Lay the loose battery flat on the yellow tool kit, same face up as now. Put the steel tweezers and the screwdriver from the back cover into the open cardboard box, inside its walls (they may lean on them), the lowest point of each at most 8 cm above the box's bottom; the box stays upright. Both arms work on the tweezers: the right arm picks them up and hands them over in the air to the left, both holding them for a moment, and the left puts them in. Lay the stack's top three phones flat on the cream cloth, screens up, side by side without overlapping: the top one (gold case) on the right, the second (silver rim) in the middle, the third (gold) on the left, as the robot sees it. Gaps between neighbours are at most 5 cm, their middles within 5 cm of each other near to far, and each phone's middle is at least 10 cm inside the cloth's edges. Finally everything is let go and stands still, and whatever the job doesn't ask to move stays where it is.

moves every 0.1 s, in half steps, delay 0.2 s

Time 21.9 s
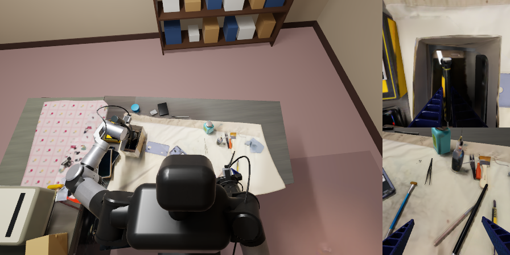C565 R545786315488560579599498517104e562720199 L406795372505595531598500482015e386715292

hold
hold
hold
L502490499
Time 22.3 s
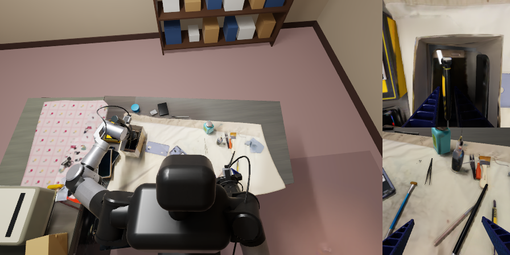C565 R545786315488560579599498517104e562720199 L406796372505595530598500482024e386715292

L500478500
L498454501
L498438501
L499434498
L500438494
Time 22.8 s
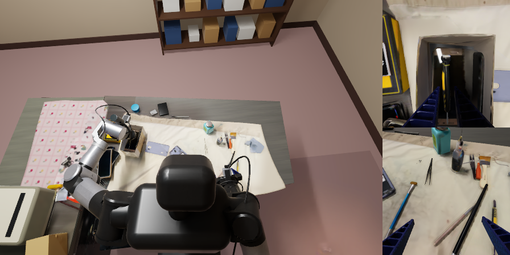C565 R545786315488560579599498517104e562720199 L406790371505595530598500482024e384712292

L500452496
L499466498
L499482498
L500492500
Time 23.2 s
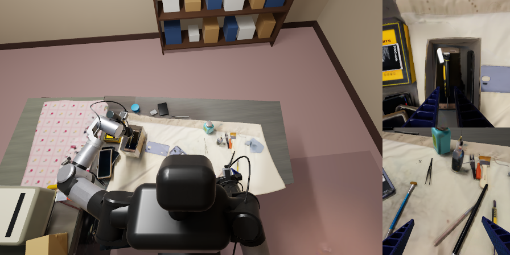C565 R545786315488560579599498517104e562720199 L406780370505595530598500482024e381708291

hold
hold
hold
hold
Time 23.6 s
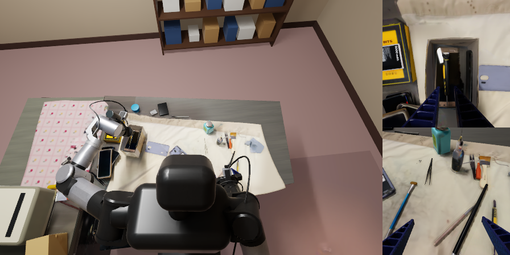C565 R545786315488560579599498517104e561720200 L406778370505595530598500482024e381707291

R494504511498500501491
R488506523496502500491
R479510542496502500478
R472512551494502500482
R470512556494502500474
R468512557494502500482e498558568
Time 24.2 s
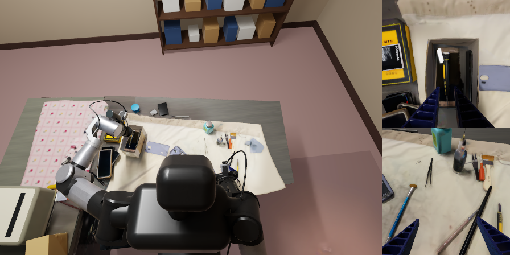C565 R543789321489563577599498515084e559727205 L406778370505595530598500482024e381707291

R470514556494504500474e508554575
R467514555493502499482
R467514555491502499479
R468512557492502501487e505538585
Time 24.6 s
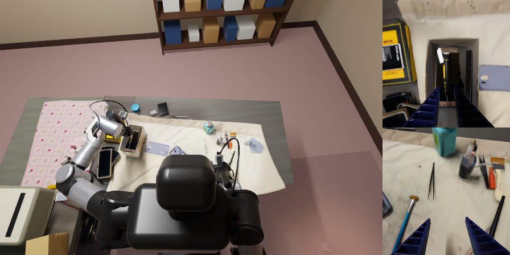C565 R537792332491567573599499513051e557739219 L406778370505595530598500482024e381707291

R471512556494502500494e519530585
R474514550495500498500
R481510532
R485508526496500500500e520508548
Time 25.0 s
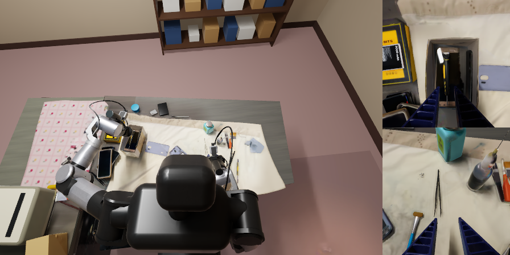C565 R531794343493571570599500511034e557746234 L406778370505595530598500482024e381707291

R487508525e530506555
R486504528497500499500
R488506518
R491504515e522498536
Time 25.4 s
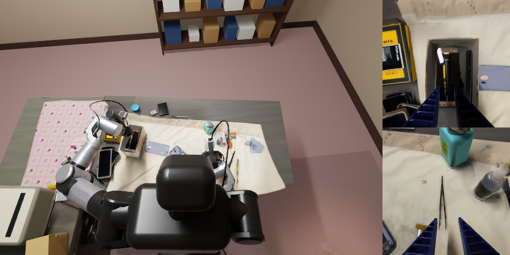C565 R528796349493573568599500510034e559748244 L406778370505595530598500482024e381707291

R497504508e535496531
R496502506
R494504507
R493504509
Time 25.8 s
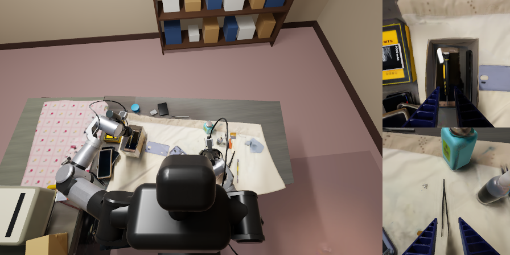C565 R527797351493574567600500510034e562748250 L406778370505595530598500482024e381707291

R493504509e516496528
R493502509e521494530
R497502508
R497502503
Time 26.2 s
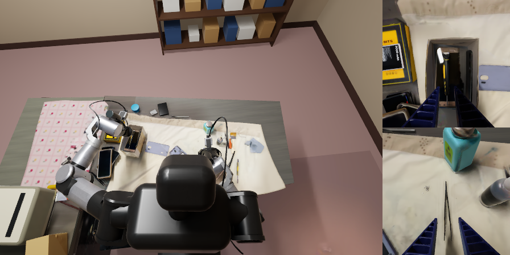C565 R526797353493574567600500509034e563748253 L406778370505595530598500482024e381707291

hold
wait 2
R500514500
R501526502
R502538499497502499500
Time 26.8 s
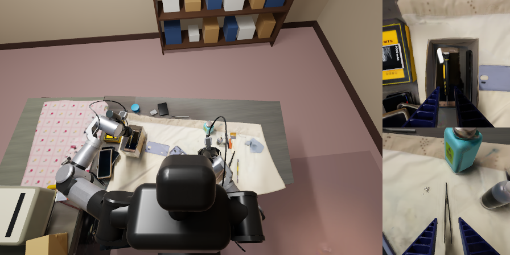C565 R525798354493574567600500510034e564748255 L406778370505595530598500482024e381707291

R500544500
R497540499e508498508
R500530500e513496510
R503520501
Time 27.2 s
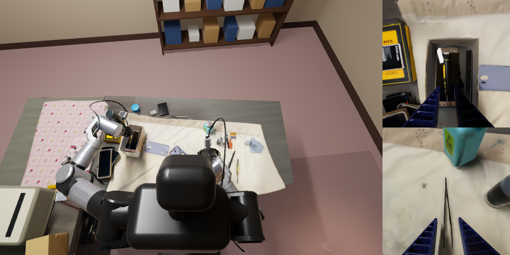C565 R525805354494574567600500509034e563748255 L406778370505595530598500482024e381707291

R502514499
R502506499500500500466
R499502498500500500466
R499502498500500500481
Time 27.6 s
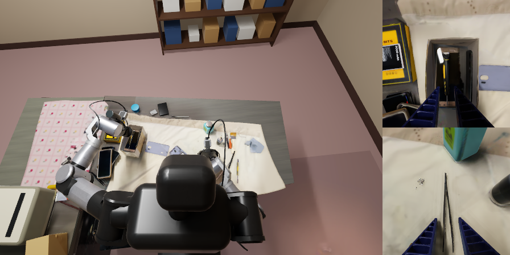C565 R525809354494574567600500509027e565747256 L406778370505595530598500482024e381707291

R499502498500500500489
R499500498500500500489
R499500498500500500489
R500490500
R500480500
R501462502
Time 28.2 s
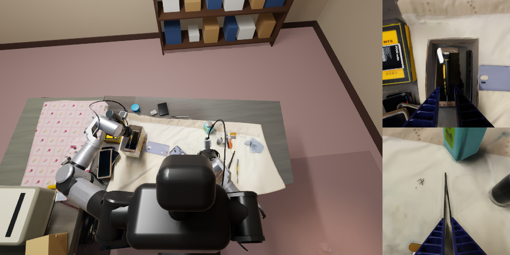C565 R525809354494574567600500509012e565747256 L406778370505595530598500482024e381707291

R502452504e516494513
R500456504e515494515
R497466503
R497482503
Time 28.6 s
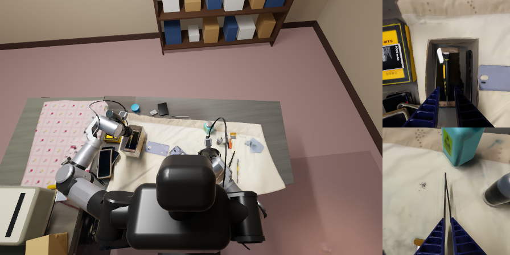C565 R526802354494575566600500509012e567747256 L406778370505595530598500482024e381707291

R498492505
hold
hold
hold
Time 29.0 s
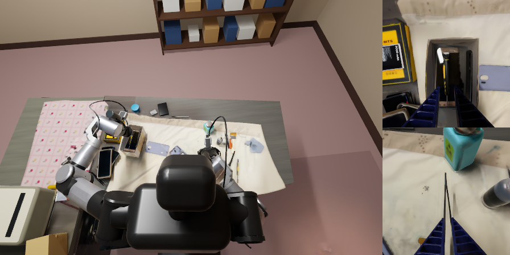C565 R525799354494574567600500509012e567747258 L406778370505595530598500482024e380707290

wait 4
R488488498 L510496498501498491500
R475478498 L522494495502494484500
R458466498497500514490 L534490492502490475500
R455462497495500528490 L545488488502488469500
R463460500493502535490 L545486488501486467500
R468464501491502536490 L547488487501486467500
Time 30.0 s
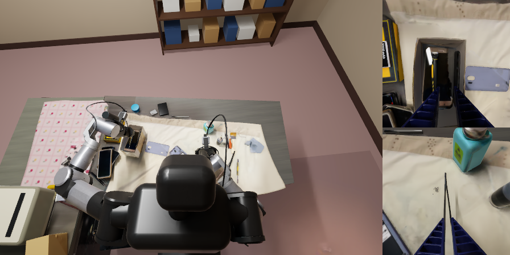C565 R519795353489575565599507509012e566747259 L412776369517593532598486487024e379708288

R470466502491502536490 L547488489501486467500
R470466502493502535490 L551488487501488467500
R472468501493502535490e520494500 L549486488503488466505
R471470499491502536490e520494500 L549488488503486466505
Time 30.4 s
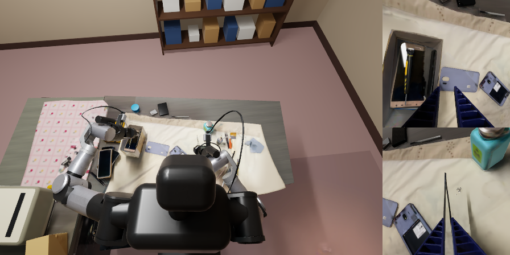C565 R511788353469574560594534507012e567746260 L421774366536587535593463497024e378711282

R474470500491502536490 L547488487501486467500
R472470501491502536490 L548488486500486465500
R474474500491502536490 L547488487502486464500
R473474498491502536490 L548488486503486466500
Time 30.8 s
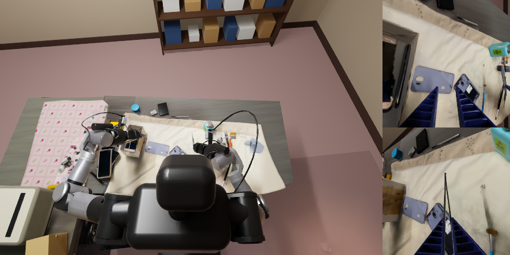C565 R504781352449566556581559504012e570745260 L432771363553575540581441505028e378716274

R473474498489502535490 L547486487501486467500
R471472497489502535490 L549486488501488467500
R470472500491502536490 L547486489501486467500
R471474497491502536490 L547486487502486464500
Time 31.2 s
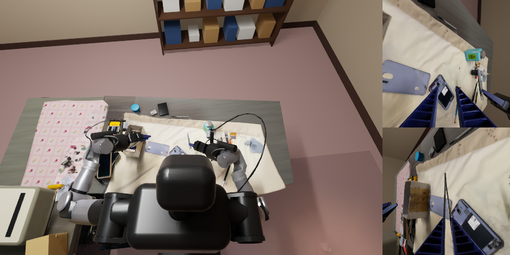C565 R497775352433554552562579498012e570745259 L442768361565560547563423511028e381723266

R471476497490502537490 L547486487502486464500
R471474499490502537490 L545488488501486467500
R471474499489502535490 L547486487501486467500
R471474497489502535490e492502501 L547486487501486467500
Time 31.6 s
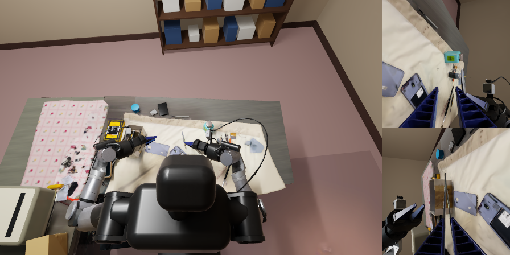C565 R490768351421537549538592493012e567746258 L451765358573542554540410515028e387732257

R469474498490500537490e492502501 L547486487501486467500
R468478496491500534490 L545486488501486467500
R480486498493502520490 L529494492500492478500
R488492498497500508490e510498502 L523496492500494485500
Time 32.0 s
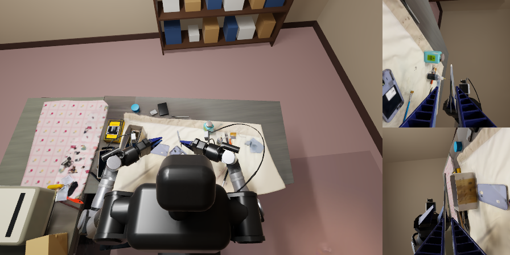C565 R484761351414517547512598486012e565747258 L461762355575523562516403517028e397739249

R489490500e518494507 L524494494502494484500
R486492497499500503490 L526494494499494483500
R488490497 L520496496499494487500
R492494497 L512498497501496493500
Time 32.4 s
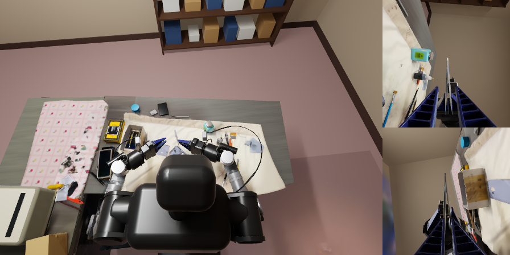C565 R481759351413512548505599484012e565747258 L466760354574513566502401517028e404743245

R495498498e518494506 L511498495
R497500497e521494508 L510498498
R497500497 L512498497
L512496497
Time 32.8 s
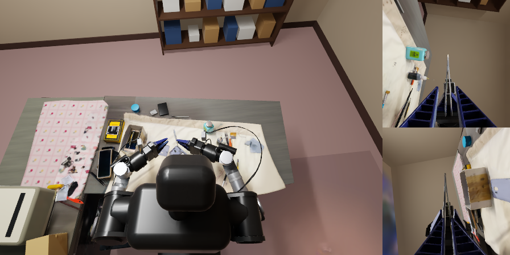C565 R480758351413512548504598483012e565747258 L468759353573509567497401517028e408744243

L514498496499500498500
L512498497
L508500499
L504500500
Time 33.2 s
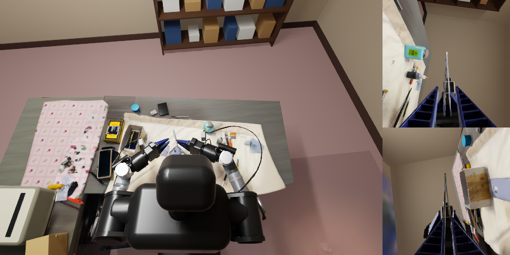C565 R480758350413512548504599483012e567747259 L470759352573509567497401517028e408744242

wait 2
L510500509
L520500516
L525500522
L522502521
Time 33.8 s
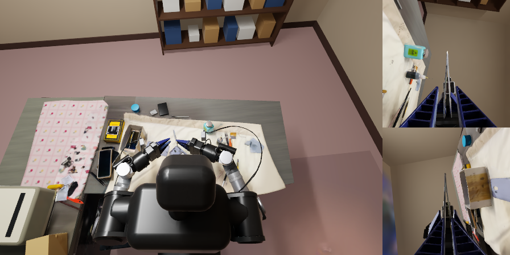C565 R480758350413512548504599483012e567747259 L472759353573509568497401517028e409745243

L519502518
L516502513
L514502512
L508502508
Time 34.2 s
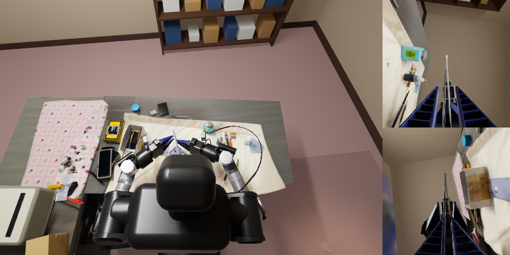C565 R480758350413512548504599483012e567747259 L476759357573509567497401517028e410746247

L505500507
L507500506e491498508
L509500507e491498510
L509504507
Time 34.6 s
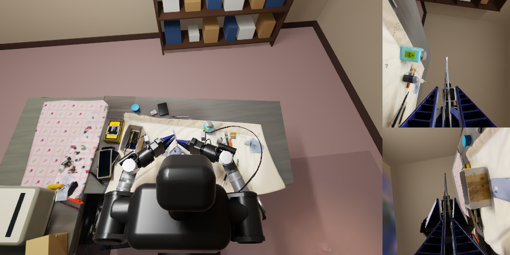C565 R480758350413512548504599483012e567747259 L478759358573509568496401517028e411746249

L508502508
L504502505500500500472
L503500503499500498472
L501500502500500500485
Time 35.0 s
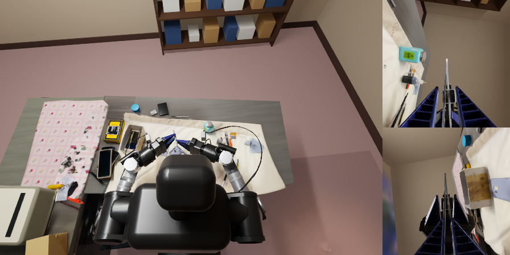C565 R480758350413512548504599483012e567747259 L479760360573509567497401517022e410746250

L501500502500500500493
L501500502500500500493
L501500502500500500493
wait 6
R499502498500498500523
R499502498500498500523
R500500500500500500518
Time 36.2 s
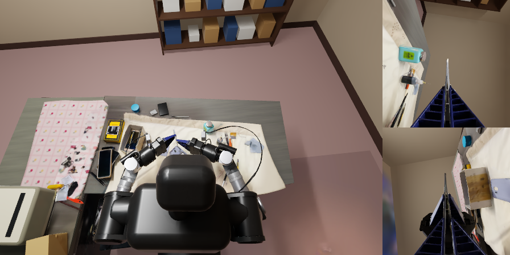C565 R480758351413512548504599483014e567747259 L479760360573509567496402517008e410746251

R504500505
hold
hold
hold
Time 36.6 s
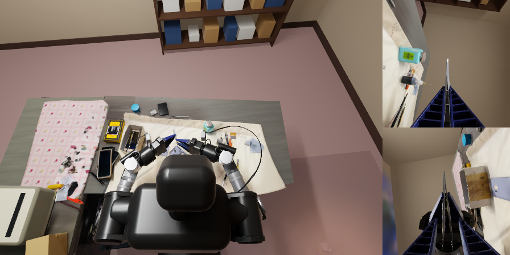C565 R479758350413512547504599483034e567746259 L479760360573509568496402517008e410746251

R515498494 L486504502
R529496486 L469508504
R544494477 L454514509503504516493
R555492470 L448516511502508532493
R558492469500502500517 L448508511504510535493
R558492469500500500517 L452506510504510535493
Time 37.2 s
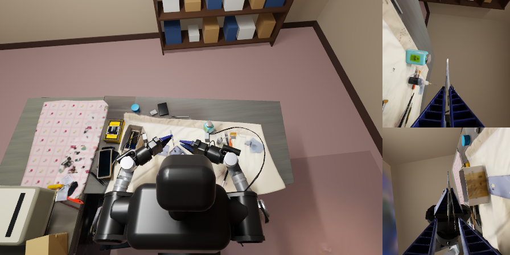C565 R486757347413512547504599483034e571745255 L473762361574515566504402517008e406744252

R558492469500500500525 L452510510505510537493
R562492472500502500517 L455508511505512537493
R559492471500500500524 L455508511502512536493
R559492471500500500516 L453508511502510536493
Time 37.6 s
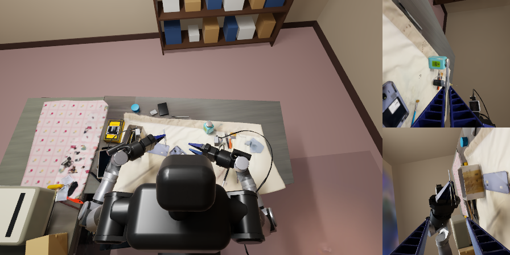C565 R498756340413511547504599483062e576742247 L463765363572533561531406514008e394737258

R559492471500500500523 L454510509504510535493
R558494469500500500516 L456510508504512535493
R546496476499502498516 L456512508502512536493
R536498483499502498509 L454512509502512536493
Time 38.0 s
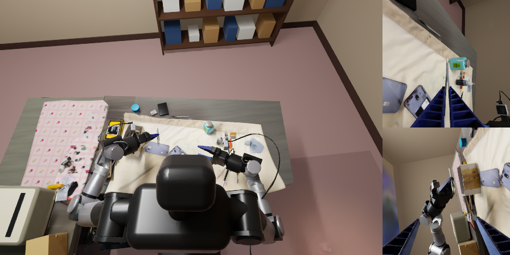C565 R511754334412511547503599483091e581739240 L452768365566550556556417509008e386729265

R518496490500500500505 L454512509502512536493
R506500498 L452512510503510538493
L452512510502510536493
L456512508504512535493
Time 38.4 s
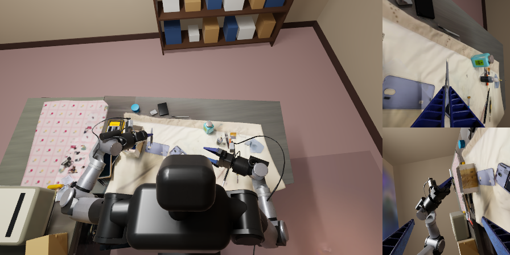C565 R516753331413512547504598483103e583736237 L442771366554566552576435502008e381722270

L452514510504512535493
L454514509502512536493
L452514510502510536493
L454514509502510536493
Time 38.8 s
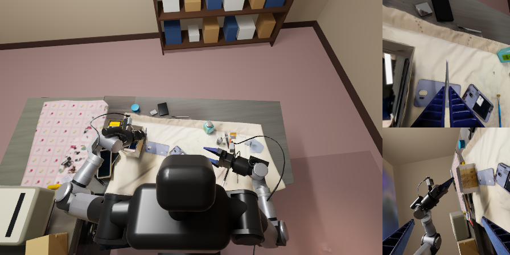C565 R516753331413512547504598483103e583736237 L432774368539577550590457494008e379717275

L454516509502512536493
L454514509502512536493
L451518508501510534493
L452520510502510532493
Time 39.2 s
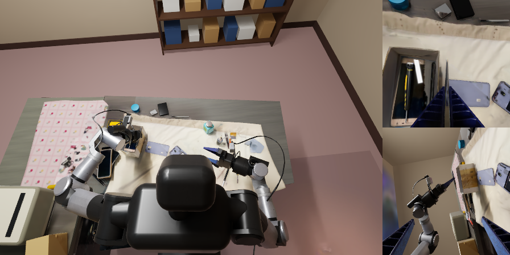C565 R516753331413512547504598483103e583736237 L422777370522584549598483487008e378714279

L457532507501504517493
L463542505
L479554502
L495562498
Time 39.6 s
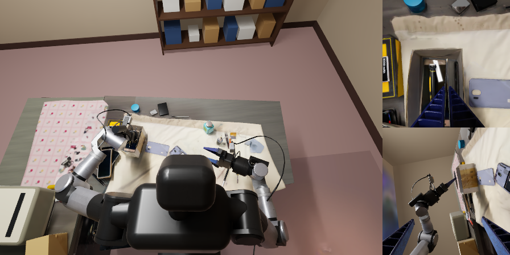C565 R516753331413512547504598483103e583736237 L413782372509586550598500481008e379713281

L503554497
L498542496
L497526499
L499518498
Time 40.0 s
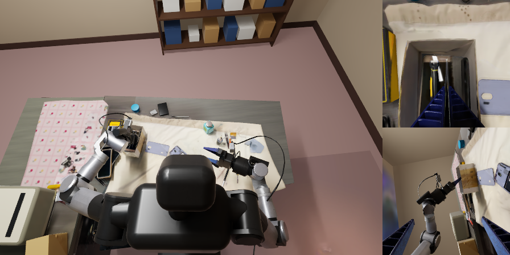C565 R516753331413512547504598483103e583736237 L411793372509586549598500482008e381718280

L500508500500500500514
L502504499500502500511
L502502499500502500507
Le506508498
